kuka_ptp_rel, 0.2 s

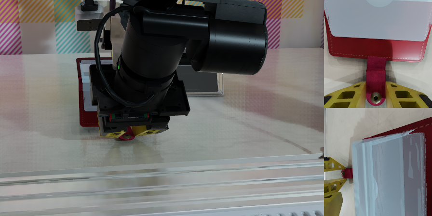R joints 40 132 105 -74 -37 -51, 247 31 61, -50 37 -78, 85 6 -52, 74. L joints -86 109 55 -42 -42 -95, 130 35 14, 65 13 -75, 14 -99 -5, 19. Camera -373 65 197, 94 -14 -30, -14 -99 0

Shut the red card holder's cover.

R: PTP_REL {A1 0.10, A2 -0.08, A3 -0.18, A4 0.22, A5 0.21, A6 0.18}
R: GRIP(73.4)
L: PTP_REL {A1 0.04, A2 -0.22, A3 -0.15, A4 0.33, A5 0.18, A6 0.30}
L: GRIP(0.0)
